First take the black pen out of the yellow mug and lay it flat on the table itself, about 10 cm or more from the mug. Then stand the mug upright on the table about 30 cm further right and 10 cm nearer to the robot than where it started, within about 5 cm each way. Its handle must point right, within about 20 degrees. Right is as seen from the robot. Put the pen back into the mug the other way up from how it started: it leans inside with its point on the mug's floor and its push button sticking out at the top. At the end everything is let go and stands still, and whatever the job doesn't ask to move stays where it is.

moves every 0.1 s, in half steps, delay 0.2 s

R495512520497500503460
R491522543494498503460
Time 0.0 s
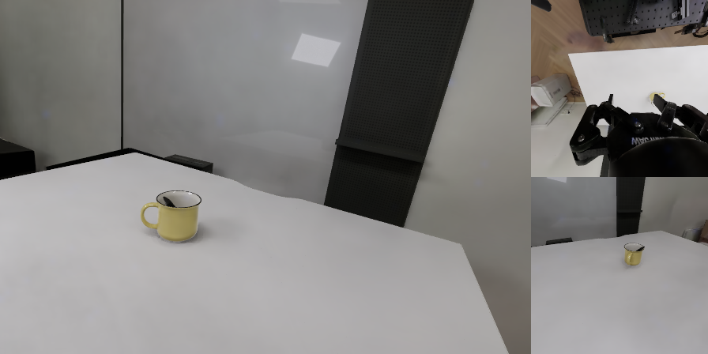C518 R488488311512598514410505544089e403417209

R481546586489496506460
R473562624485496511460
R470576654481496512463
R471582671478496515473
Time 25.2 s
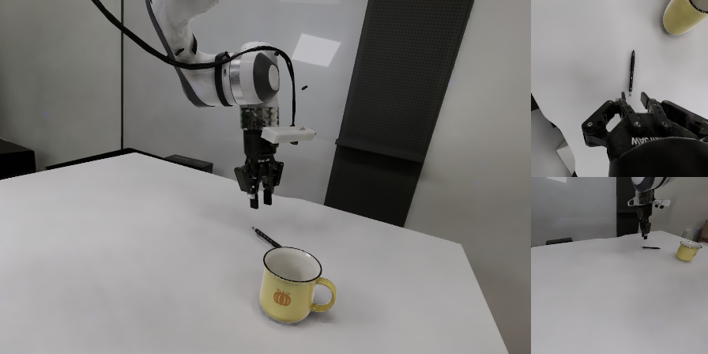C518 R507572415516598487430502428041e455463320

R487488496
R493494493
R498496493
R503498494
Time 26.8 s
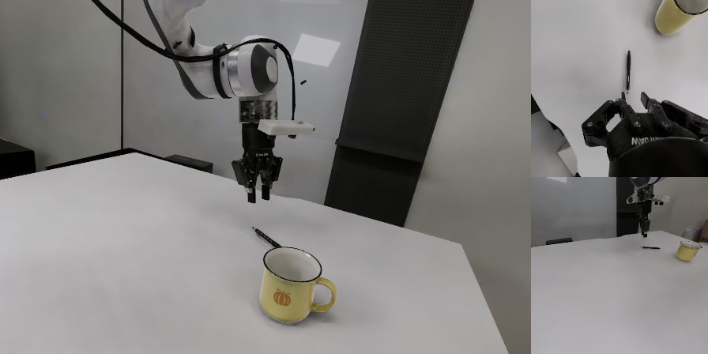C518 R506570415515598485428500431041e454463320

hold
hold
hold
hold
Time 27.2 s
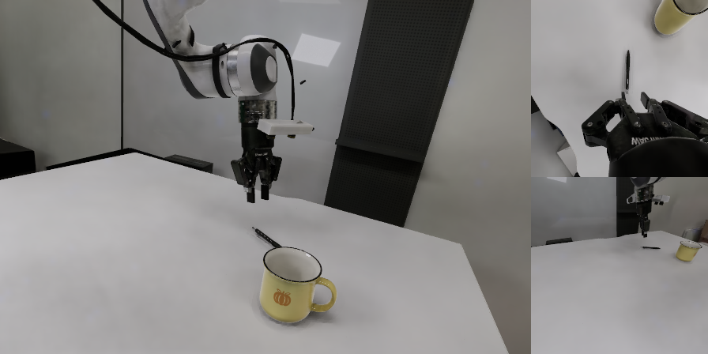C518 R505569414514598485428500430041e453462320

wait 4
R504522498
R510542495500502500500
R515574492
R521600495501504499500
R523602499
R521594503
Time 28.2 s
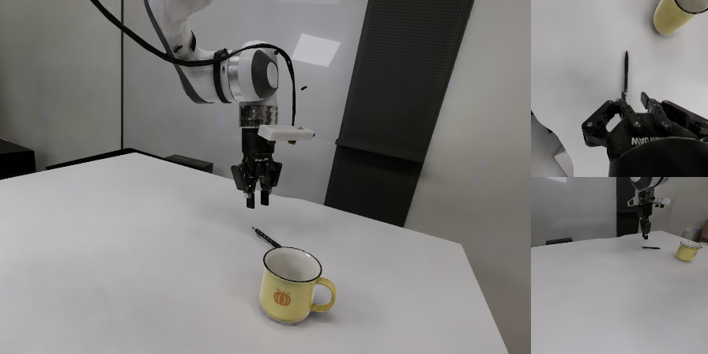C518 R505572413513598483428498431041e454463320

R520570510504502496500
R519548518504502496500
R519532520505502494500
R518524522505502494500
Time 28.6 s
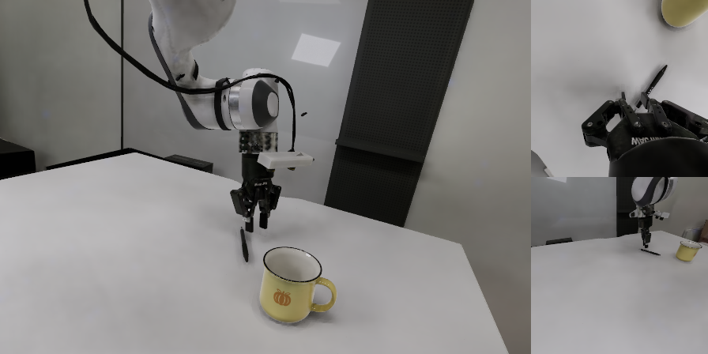C518 R507586409512598482427496432041e456469321

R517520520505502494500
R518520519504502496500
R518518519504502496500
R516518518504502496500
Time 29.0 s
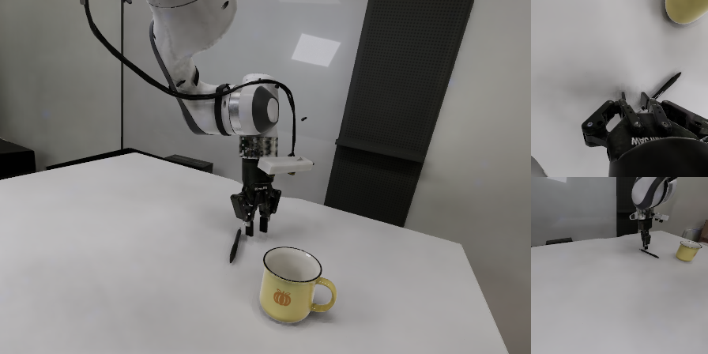C518 R507588409512598483427497432041e456471321

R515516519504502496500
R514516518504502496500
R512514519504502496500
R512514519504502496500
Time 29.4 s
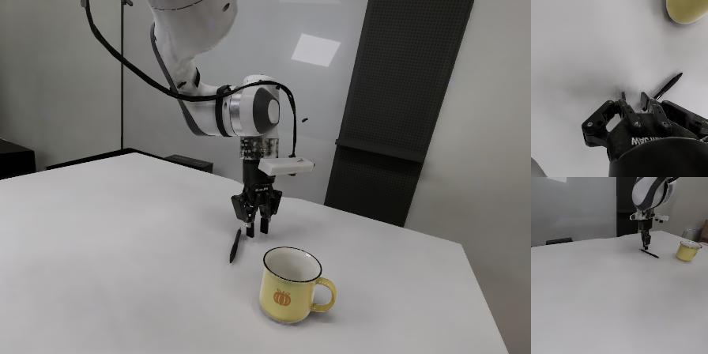C518 R507589409512598483427497432041e457472321

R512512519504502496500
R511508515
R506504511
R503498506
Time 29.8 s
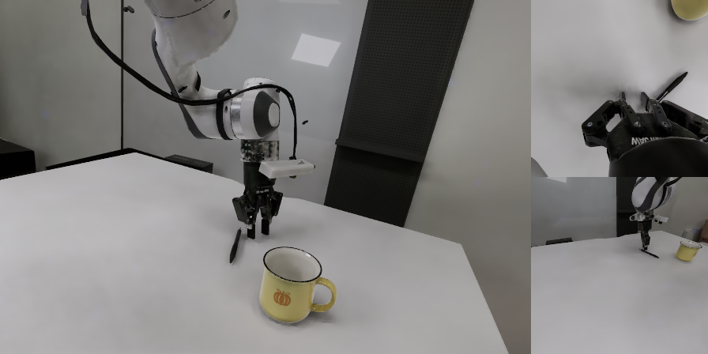C518 R508590411512598484427498432041e457474321

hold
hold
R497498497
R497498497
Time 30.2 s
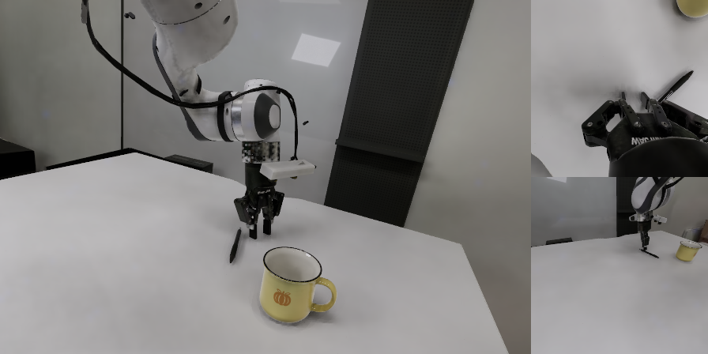C518 R509591412513598485426500432041e457476322

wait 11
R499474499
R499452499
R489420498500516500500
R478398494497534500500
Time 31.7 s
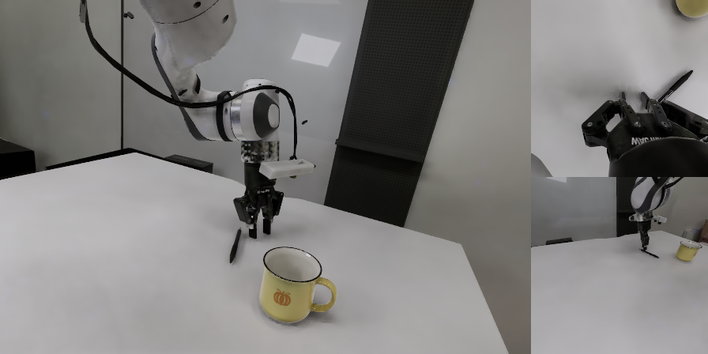C518 R509590412514598485426500432041e456475322

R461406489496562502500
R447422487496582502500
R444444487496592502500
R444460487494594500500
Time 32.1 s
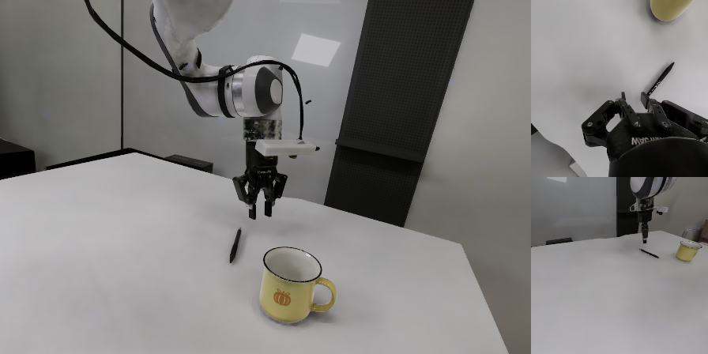C518 R507577413511598484414501448041e455468321

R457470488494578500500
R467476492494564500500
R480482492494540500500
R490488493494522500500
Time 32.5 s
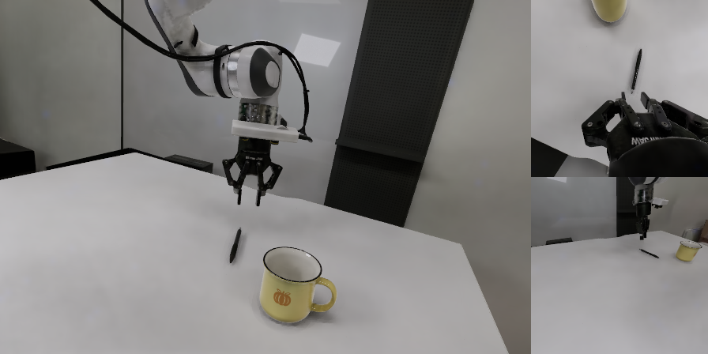C518 R499572413502598481400500490041e453465321

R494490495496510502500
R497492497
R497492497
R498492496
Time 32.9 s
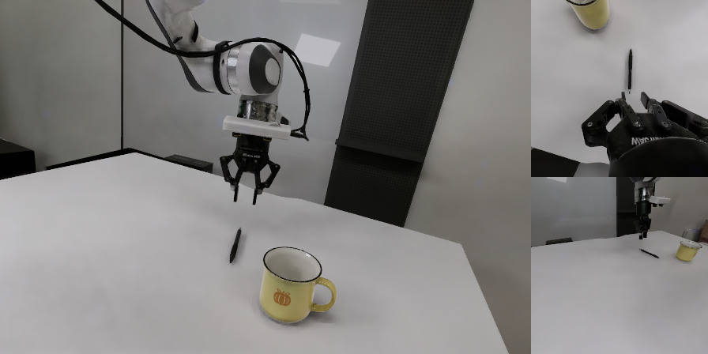C518 R498571412499598481400500503041e452464321

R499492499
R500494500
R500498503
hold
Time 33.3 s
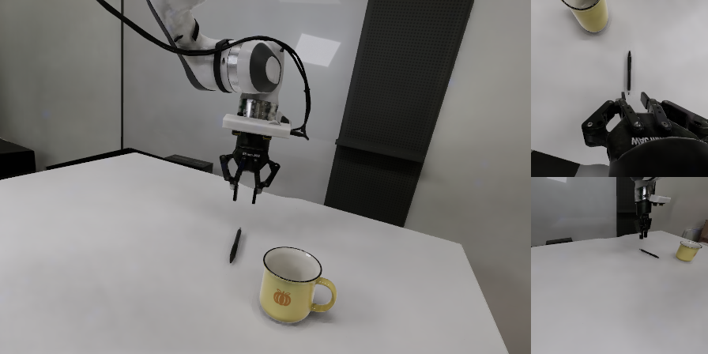C518 R497570411499598479400499504041e452464321

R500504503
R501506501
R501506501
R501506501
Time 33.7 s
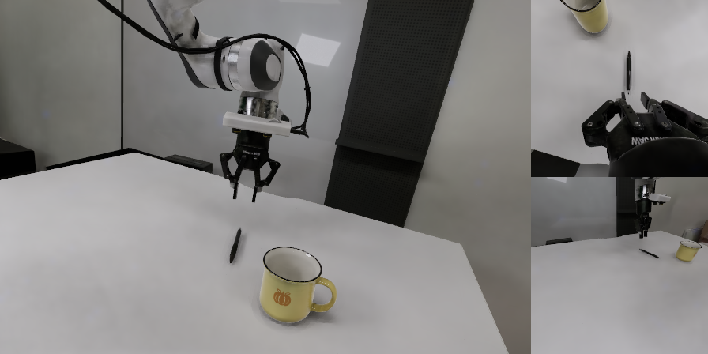C518 R497569412498598479400499504041e452464321

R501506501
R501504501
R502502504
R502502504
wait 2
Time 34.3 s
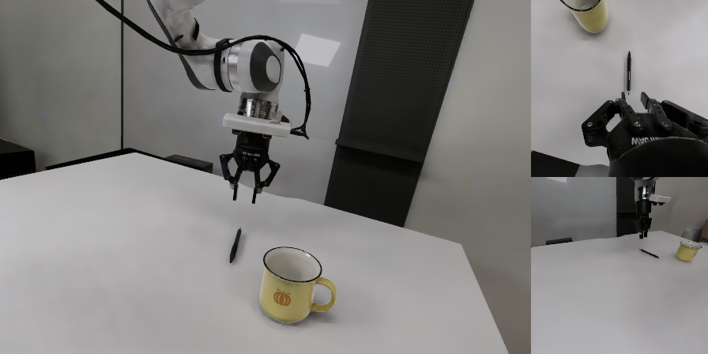C518 R497570411498598479400499504041e452465321

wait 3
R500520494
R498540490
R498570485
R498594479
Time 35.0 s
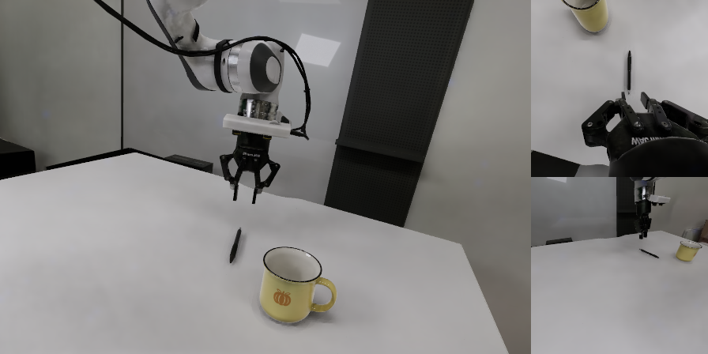C518 R497571412498598479400499504041e452466322

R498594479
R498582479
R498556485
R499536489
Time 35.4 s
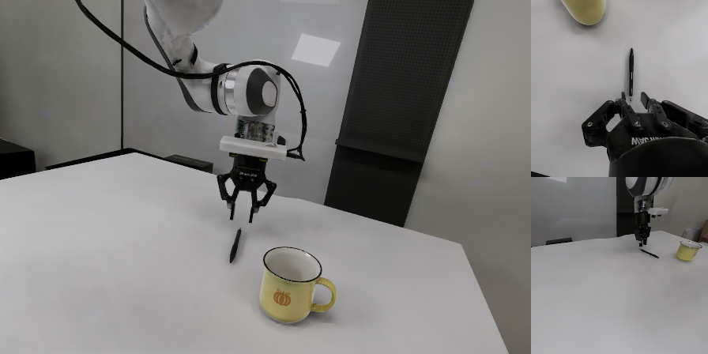C518 R497583409499598478400499504041e453470322

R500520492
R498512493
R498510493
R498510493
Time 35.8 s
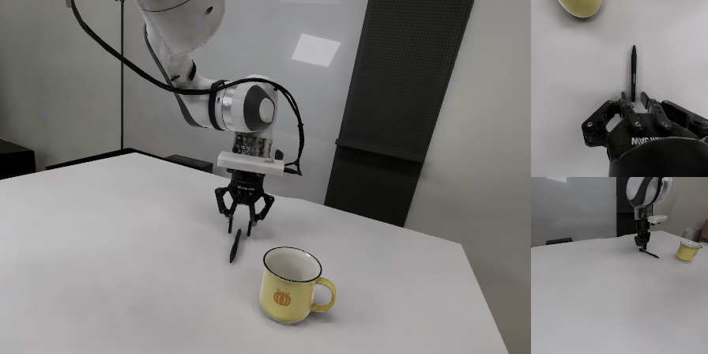C518 R497589408499598478400500504041e453473323

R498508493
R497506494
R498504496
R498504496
